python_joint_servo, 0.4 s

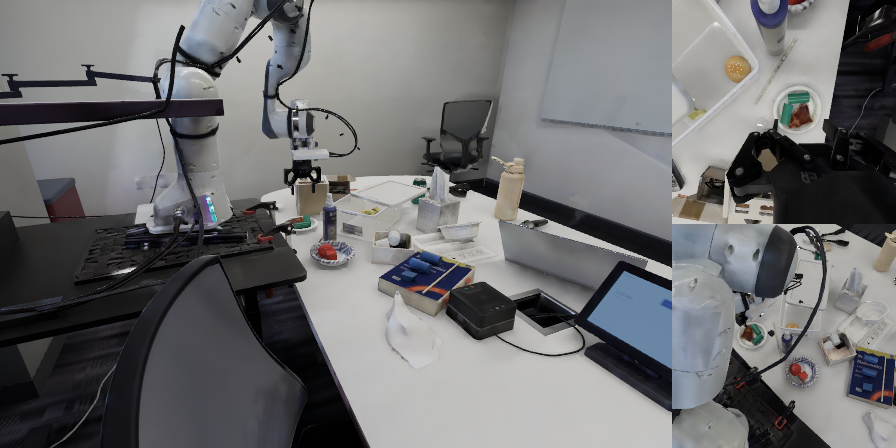R joints 9 33 22 -135 -41 157 -22, 378 269 144, -2 -9 -100, -100 5 2, 80. Camera -42 -1002 580, 37 84 -39, 92 -40 0
arm.servo_j([0.155, 0.574, 0.377, -2.355, -0.710, 2.737, -0.378])
arm.gripper.move(0.080)

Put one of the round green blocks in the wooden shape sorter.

arm.servo_j([0.239, 0.647, 0.223, -2.392, -0.883, 2.896, -0.303])
